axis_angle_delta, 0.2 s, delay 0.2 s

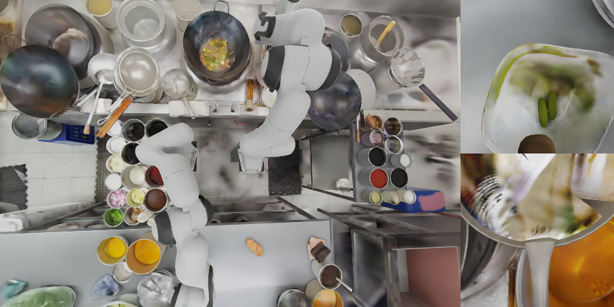R 612 -303 240, 5 0 -100, -2 -100 0, 11. L -751 149 153, -1 -1 -100, 36 93 -1, 14. Camera -89 -3 1053, 7 -8 -99, 0 -100 8

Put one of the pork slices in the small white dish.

right position: 0.0 0.0 0.0; gripper: 0.0
left position: 0.5 0.2 -0.4; rotation: 0.90 -0.39 0.20 0.8; gripper: 1.4
